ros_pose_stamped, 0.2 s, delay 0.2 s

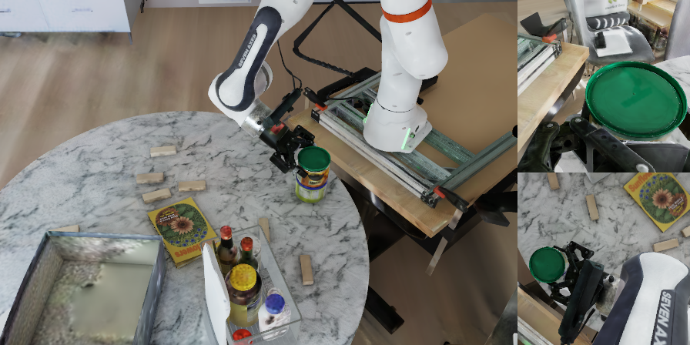R 324 11 108, -31 85 -42, 94 34 0, 84. Camera 984 607 1018, -42 -54 -73, -78 62 0
pose: {position: {x: 0.3237, y: 0.0110, z: 0.1081}, orientation: {x: -0.483, y: -0.688, z: -0.309, w: 0.444}}
gripper: {position: 0.0838}

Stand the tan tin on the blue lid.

pose: {position: {x: 0.3230, y: 0.0102, z: 0.1103}, orientation: {x: -0.485, y: -0.688, z: -0.308, w: 0.442}}
gripper: {position: 0.0436}
